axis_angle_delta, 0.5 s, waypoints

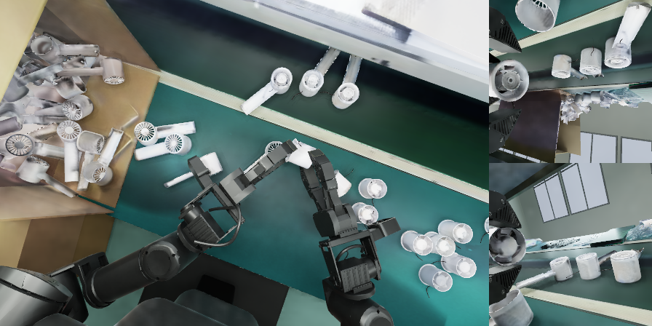R 372 -81 146, 77 61 -18, -29 8 -95, 49. L 366 -26 154, 81 -52 -29, 29 -7 95, 74. Camera 266 32 758, 7 4 -100, 36 -93 -1

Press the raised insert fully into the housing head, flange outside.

right position: 0.1 0.0 0.1; rotation: -0.35 -0.94 -0.05 0.1; gripper: 1.3
left position: 1.0 -0.3 -0.2; rotation: 0.80 -0.60 -0.05 0.5; gripper: 1.4
